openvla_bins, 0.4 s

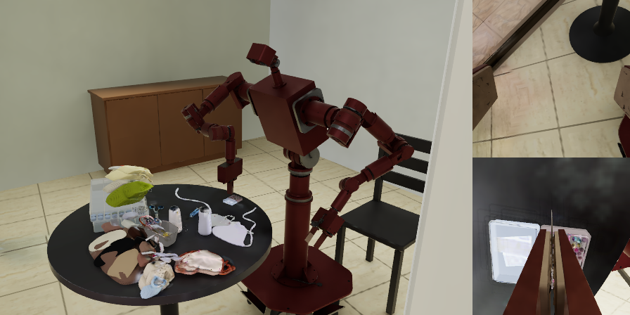R -28 153 1938, -1 94 35, 53 -29 79, 0. L 308 340 1704, -58 81 -8, -29 -11 95, 74. Base. Camera 850, 0 -94 -34

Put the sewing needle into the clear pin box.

143 136 122 128 125 127 0 128 128 128 128 128 128 255 128 128 128
